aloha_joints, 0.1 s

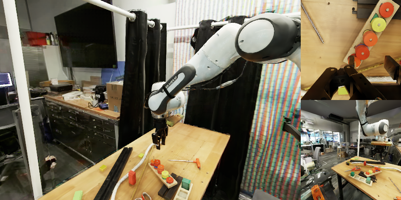R joints -11 29 7 -107 -3 133 -18, 620 -50 164, -7 2 -100, -25 97 3, 48. Camera 136 468 606, 71 -65 -25, -68 -74 -1
[-0.193, 0.506, 0.117, -1.870, -0.053, 2.314, -0.308, 0.60]

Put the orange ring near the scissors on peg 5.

[-0.194, 0.514, 0.119, -1.861, -0.052, 2.321, -0.314, 0.60]
